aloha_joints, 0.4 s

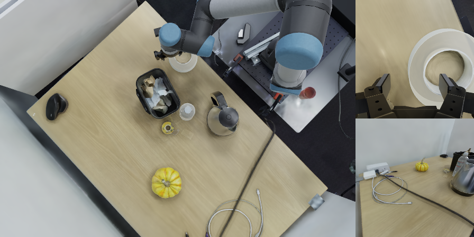R joints -239 -76 123 -137 -90 60, 356 -338 72, 0 0 -100, -87 49 0, 62. Camera 598 -60 1476, -5 -5 -100, -70 71 0
[-4.176, -1.328, 2.141, -2.384, -1.571, 1.053, 0.73]

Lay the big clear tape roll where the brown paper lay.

[-4.173, -1.291, 2.163, -2.441, -1.572, 1.056, 0.73]
